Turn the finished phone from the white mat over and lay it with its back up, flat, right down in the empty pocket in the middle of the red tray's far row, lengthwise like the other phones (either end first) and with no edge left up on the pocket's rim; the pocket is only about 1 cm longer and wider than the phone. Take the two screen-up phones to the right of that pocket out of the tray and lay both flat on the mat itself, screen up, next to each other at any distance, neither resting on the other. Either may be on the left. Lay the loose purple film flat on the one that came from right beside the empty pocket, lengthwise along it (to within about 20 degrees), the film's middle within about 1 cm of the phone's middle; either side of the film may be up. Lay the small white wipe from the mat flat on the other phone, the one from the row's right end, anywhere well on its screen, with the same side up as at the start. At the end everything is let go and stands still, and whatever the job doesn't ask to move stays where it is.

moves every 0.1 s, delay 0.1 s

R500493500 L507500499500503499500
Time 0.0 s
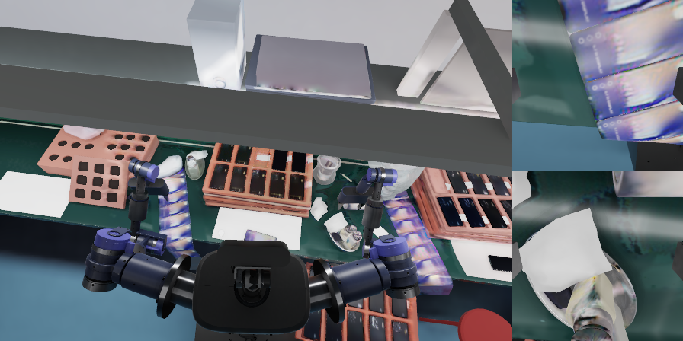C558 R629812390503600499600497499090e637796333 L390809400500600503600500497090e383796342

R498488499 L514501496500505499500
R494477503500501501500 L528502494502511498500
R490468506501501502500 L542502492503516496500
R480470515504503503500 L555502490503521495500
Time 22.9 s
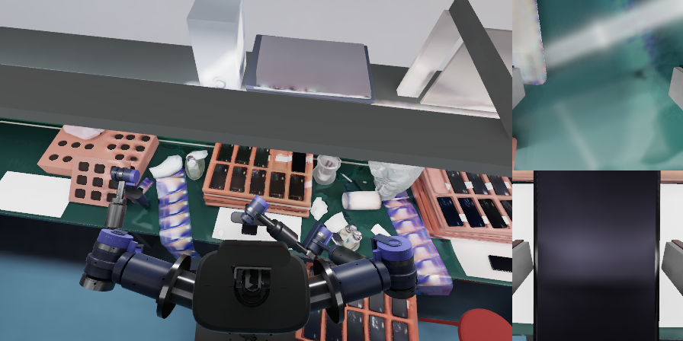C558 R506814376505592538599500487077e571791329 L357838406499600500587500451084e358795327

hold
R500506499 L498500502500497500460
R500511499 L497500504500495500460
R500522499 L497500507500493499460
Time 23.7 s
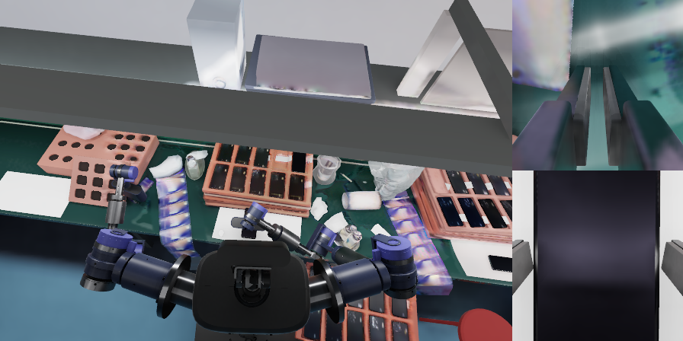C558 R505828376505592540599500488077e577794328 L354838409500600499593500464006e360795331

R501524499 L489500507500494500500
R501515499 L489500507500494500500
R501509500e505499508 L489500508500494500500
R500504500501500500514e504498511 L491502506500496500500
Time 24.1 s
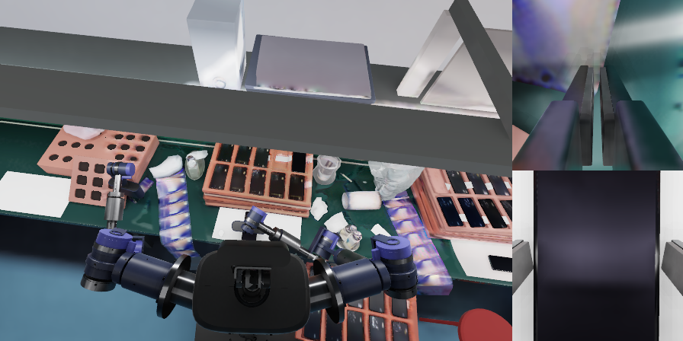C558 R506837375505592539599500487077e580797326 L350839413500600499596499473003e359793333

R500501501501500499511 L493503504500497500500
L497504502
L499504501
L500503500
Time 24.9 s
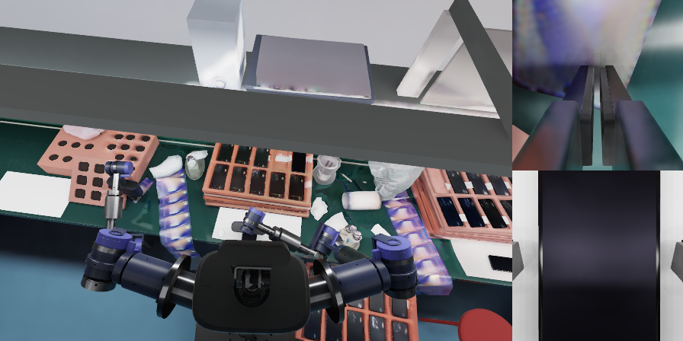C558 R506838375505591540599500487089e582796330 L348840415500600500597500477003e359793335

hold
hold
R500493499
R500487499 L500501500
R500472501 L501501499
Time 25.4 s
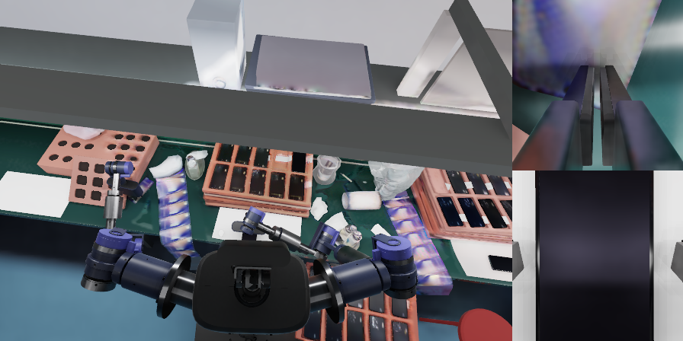C558 R506836375506591540599499487089e580794332 L347840415500600500597500477003e359793335

R500460502 L501500498
R505451510 L501500496
R511446516e494480532 L502501494
R522454531e507481538 L503501494
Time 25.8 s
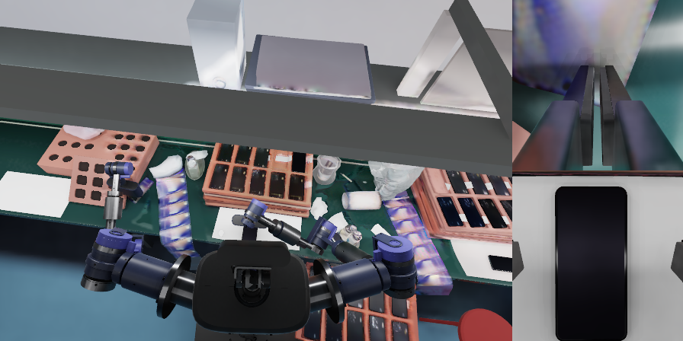C558 R509816378506592540599499487089e579790339 L348840414500600500597500477003e359793333

R530463544 L503500494
R535476551 L502501495
R538487554500501501500 L501501496
R541490555 L501500498
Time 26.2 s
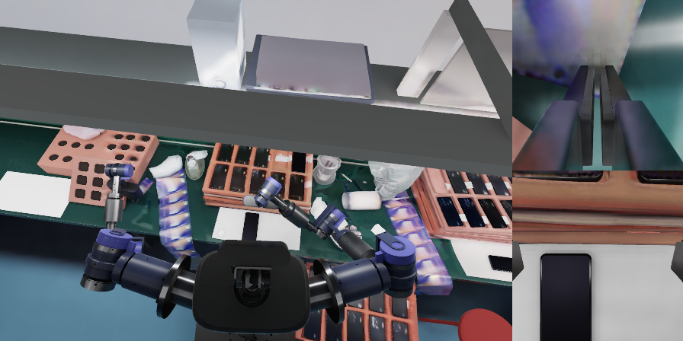C558 R524805398505592540599500487089e587784353 L348840412500600500597500477003e359794332

R541491554
R540491554500502500500
R540491554e522491516
R539491554e520491514
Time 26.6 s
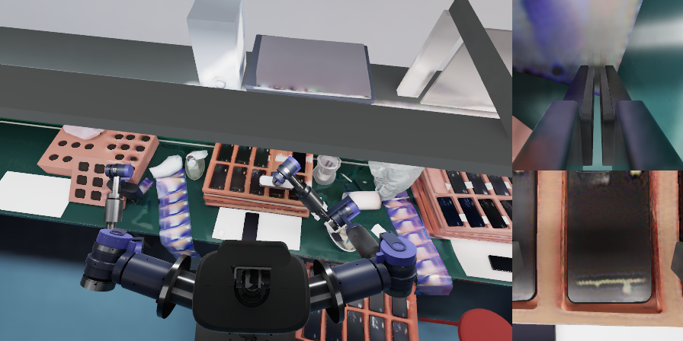C558 R541801421506592539599500487089e600779362 L348840411500600500597500477003e359794332

R539491554
R540490554
R540490554500502500500
R539491554e511484514
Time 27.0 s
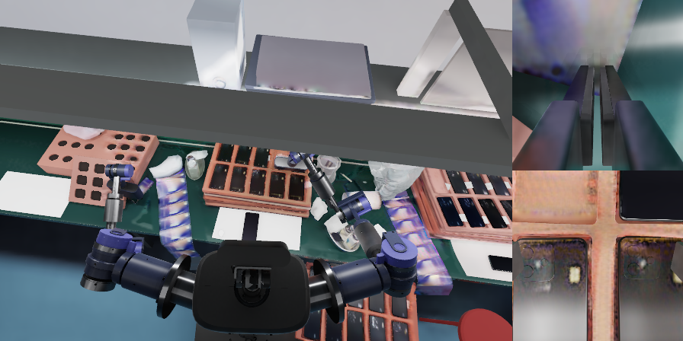C558 R559797444507592539599499485089e609774368 L348840411500600500597500477003e359794332

R539490553e508484513
R531495542
R524500533
R513508517
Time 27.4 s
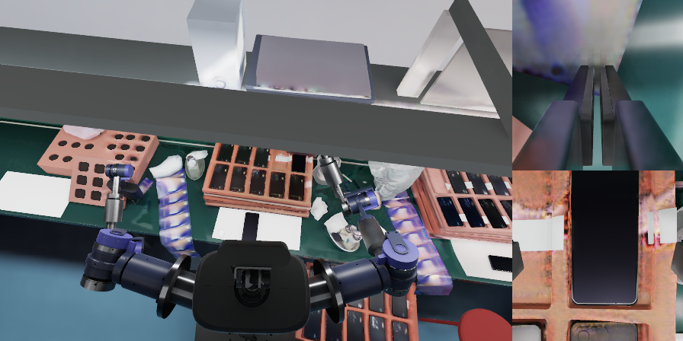C558 R573796462507592539599499484089e613769372 L348840411500600500597500477003e359794332

R503513505e495506495
R499507501e493505495
R499502499
hold
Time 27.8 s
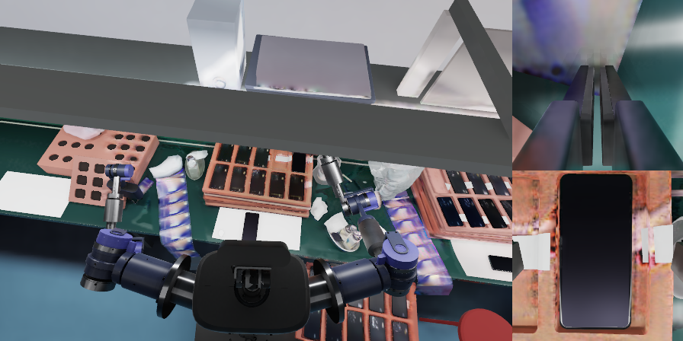C558 R574798464506592539599500484089e613770371 L348840411500600500597500477003e359794331

hold
R500505501 L500496500501501503500
R500510501 L500491501502502505500
R499520501499501500500 L499491505504504510500
R499529501 L498492509506506514500
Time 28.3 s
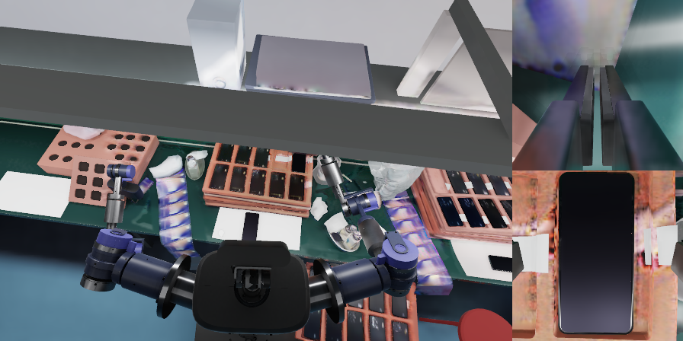C558 R574803465506592539599500484089e612771370 L348838412492600504596509474003e359795330

R499529500 L498495514507508518500
R500527500e494513488 L497497518507508521500
R500518500e493510491 L496498518507508520500
R499512499 L494499517506507518500
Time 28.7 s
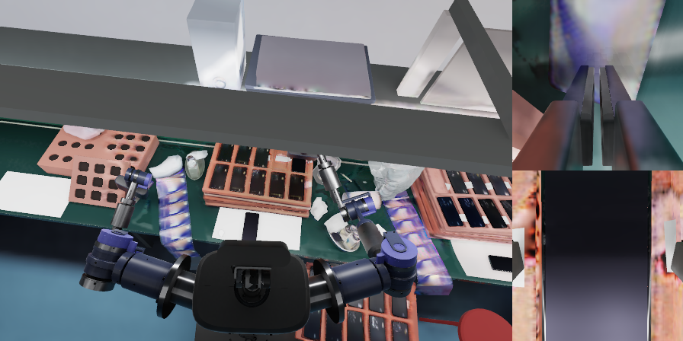C558 R574814464507592538599500483088e611775367 L347836419465592517586539466003e359795327

R499508500 L491500515505506515500
R499507500 L490501515505505512500
R500504500 L489501515504504511500
L489501515504505512500
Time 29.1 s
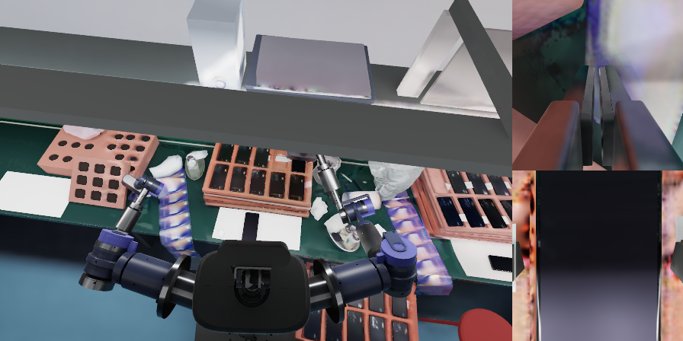C558 R574815465506592539599500484088e611776366 L344836426450582527574557463003e357795324

L491501512503504509500
L494501508502503506500
L497500504502501503500
hold
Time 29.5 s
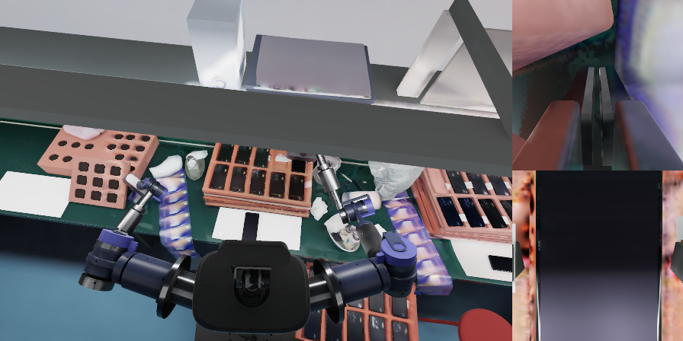C558 R574815465506592539599500484088e611776366 L341837430443576533566565463003e356794324

hold
hold
R500501500500500500471 L499500502
R500501500500500500471 L497500502
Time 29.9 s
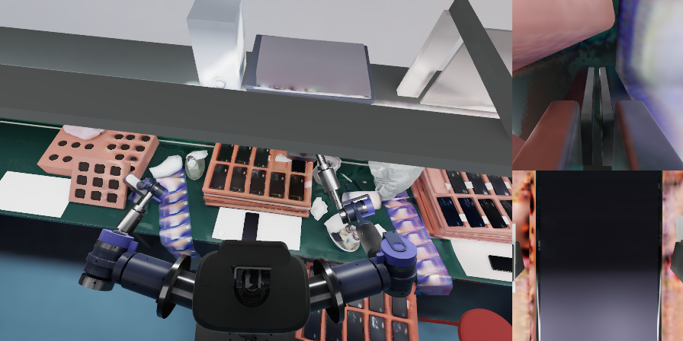C558 R573815465506592539599501483077e611776366 L341837430443576533566565463003e356794324

R500501499500500500483 L496501502
R500501499500500500483 L496502503500500501500
R500494499500500500482 L497502503
R500488499 L497502502
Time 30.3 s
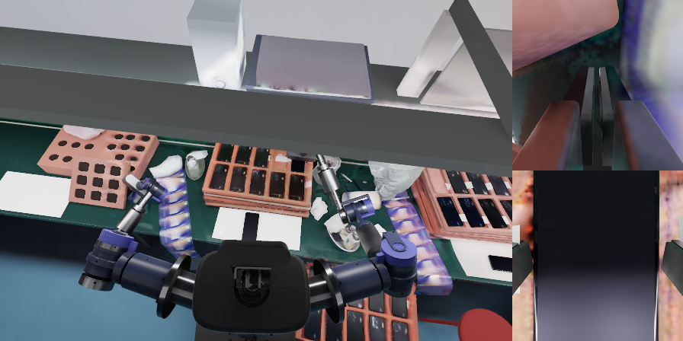C558 R573815465506592540598501483077e610776366 L340838430443575532565566463003e356794324

R498476496 L498501501
R497465493 L499502500
R489470476 L500503500
R481479459500499500490e486513486 L500502500
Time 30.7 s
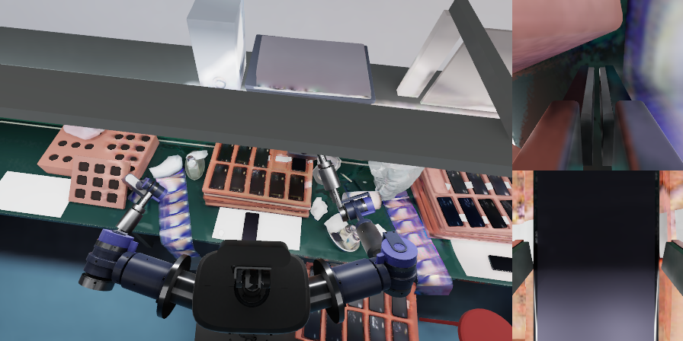C558 R572803460507592539598500482077e609776366 L339839431443575533565566463003e356794324

R476491446e484521478 L500501501
R474499439 L500501501
R473500438500499500490
R473501438
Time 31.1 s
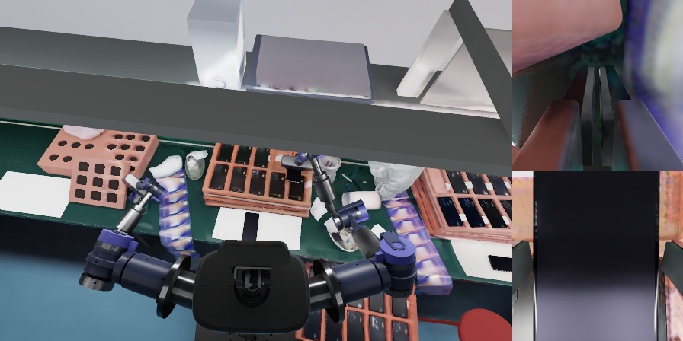C558 R560801435506592539599500484077e603783358 L339839431442575532565566463003e356794324

R474501438500498500490
R473500439
R473501438
R473500438
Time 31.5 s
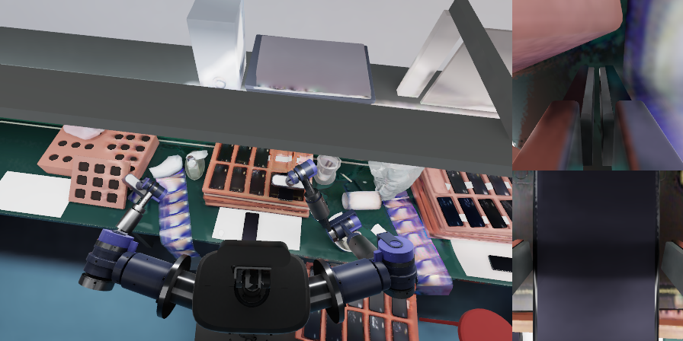C558 R548801409506592539599500485077e596790347 L339839431442575533565566463003e356794324

R472500437499498500490
R472500438
R475504443e479510469
R476508446
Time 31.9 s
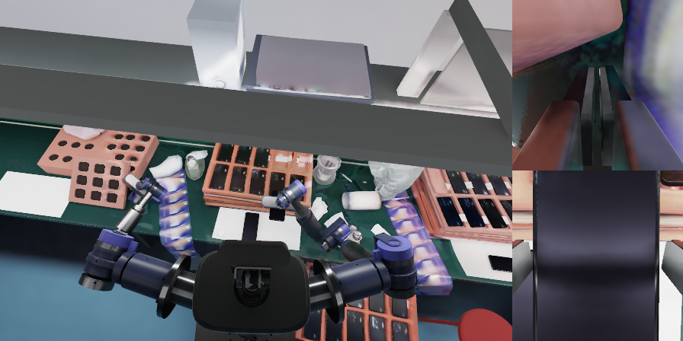C558 R536802383505592539599500487077e588794336 L339839431442575533565566463003e356794324

R484520464
R492530482
R498526492
R500518497e514505498
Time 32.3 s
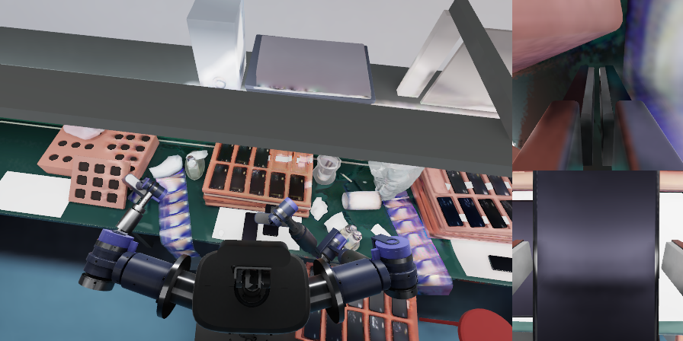C558 R531812372505592538599500487077e587798326 L339839431442575533565566463003e356794324

R500508499e510502503
hold
hold
hold
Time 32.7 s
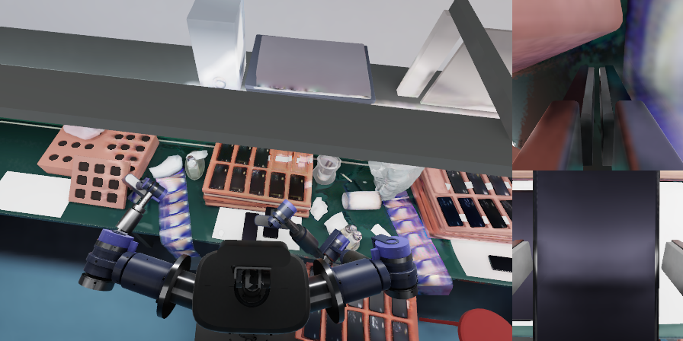C558 R532814372506592538599500486077e590800325 L339839431442575533565566463003e356794324

R500506500501499500490 L500501500
R501511501 L500502500
R501522500 L499502500
R501532500501500500490 L499502500
R502536500 L501501499
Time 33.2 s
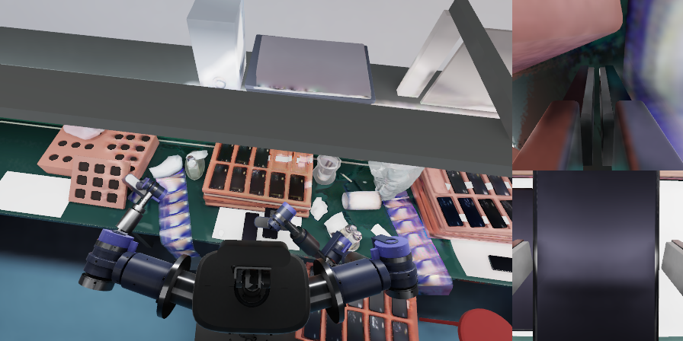C558 R531822373504592540599500488077e594802322 L339840431442575533565566463003e355794324

R501537499 L502500498
R501529499 L503500497
R501522499 L503500497
R500515499 L503500496
